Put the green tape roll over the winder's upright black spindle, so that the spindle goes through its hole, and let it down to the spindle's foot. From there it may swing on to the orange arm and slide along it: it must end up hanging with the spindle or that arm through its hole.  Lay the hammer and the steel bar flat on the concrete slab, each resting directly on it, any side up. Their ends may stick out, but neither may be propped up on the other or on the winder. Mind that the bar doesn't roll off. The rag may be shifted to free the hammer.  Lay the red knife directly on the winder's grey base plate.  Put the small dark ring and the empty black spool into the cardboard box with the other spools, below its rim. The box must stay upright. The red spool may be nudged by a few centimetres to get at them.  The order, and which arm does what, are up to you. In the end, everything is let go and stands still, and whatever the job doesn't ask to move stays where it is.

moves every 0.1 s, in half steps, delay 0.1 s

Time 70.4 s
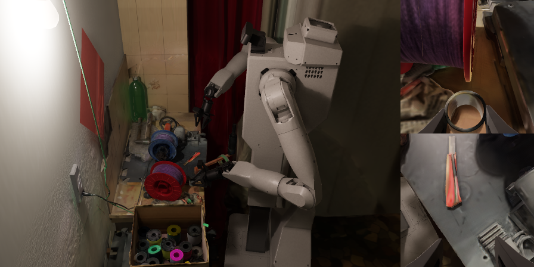C534 R494800698467585458422500562043e586713790 L484825610414550512514500599032e611774534

L503426437497514492490
L494432430497514492490
L489438425497512492490
L487440427495512493490
L488440429495514493490
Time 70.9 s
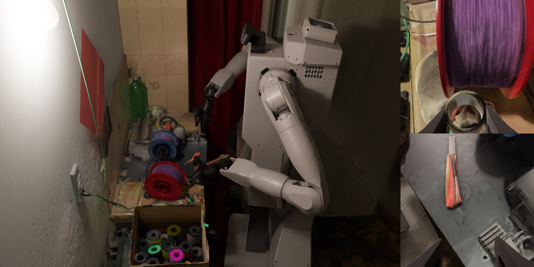C534 R494800698467585458422500562043e586713790 L481806592419555520523500597032e609761513

L488440429497514492490
L487442425497514492490
L487446425495514491490
L485452427495514491490
L482456430497516490490
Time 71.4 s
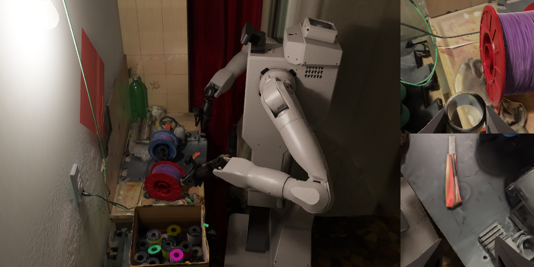C534 R494800698467585458422500562043e586713790 L474790572424560527533500594032e605744496

L477458425497516492490
L473460415495516493490e508476489
L465462402495518491490e503492495
L454456394497516492490
L451458386495514495490
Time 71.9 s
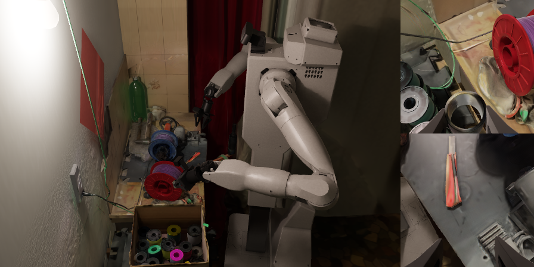C534 R494800698467585458422500562043e586713790 L465775548435564540550497587032e603732489

L455460387491518495490e467476481
L477480384493518493490e483492492
L485486373497512492490
L500498365495508495490
L519520366493506493490e510500503
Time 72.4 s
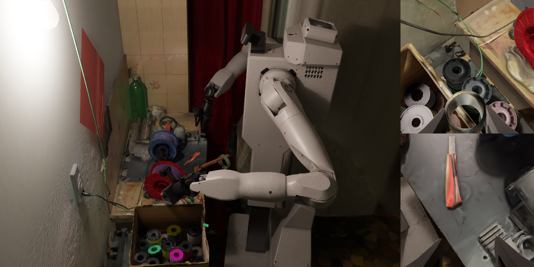C534 R494800698467585458422500562043e586713790 L458767520442568544561500580032e598727485

L526542385495506493490e510522511
L519548398497502496490
L508570428
L502588459497502496490e486544518
L500592488e484562527
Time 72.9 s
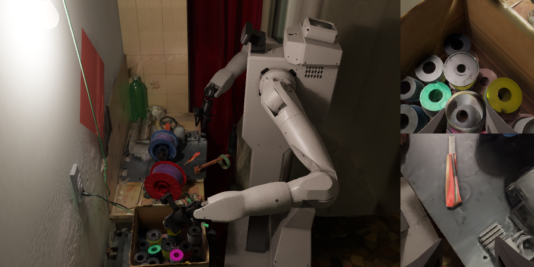C534 R494800698467585458422500562043e586713790 L464784494449575543564499577032e599730487

L485580494e478568530
L485564492e484556527
L493548493
L493522497
L496516501
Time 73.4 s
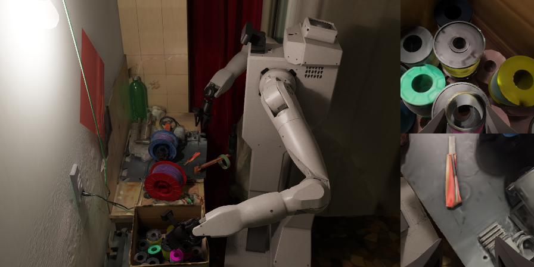C534 R494800698467585458422500562043e586713790 L463798494449574545565499576032e596740491

L496512503e496526515
L496512501e497530519
L495506505
L500506502
hold
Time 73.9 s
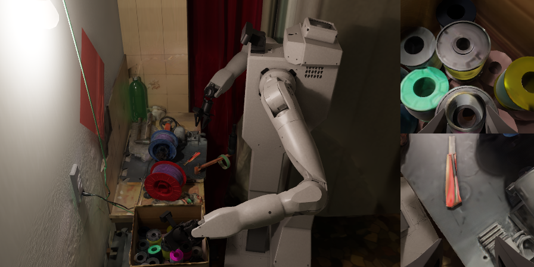C534 R494800698467585458422500562043e586713790 L461799493448573544565501576032e595743493

hold
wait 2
L502500502500500500518
L502502500500498500518
L509486493500498500516
L516470487
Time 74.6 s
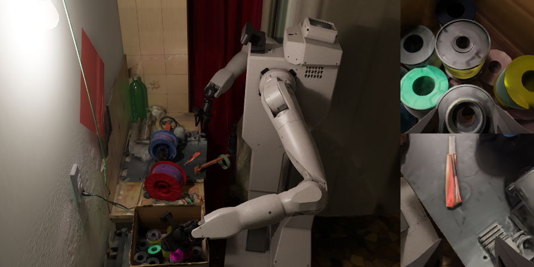C534 R494800698467585458422500562043e586713790 L461799493448573544565501576046e595743493

L524450484e523502507
L526438486e524504511
L514418502
L505406518
L498412525
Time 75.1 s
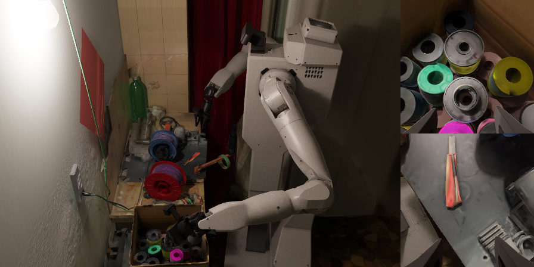C534 R494800698467585458422500562043e586713790 L466783490447573543563500577048e600743494

L493420523e490508501
L494448515e487518508
L491464507
L497484505
L500496500
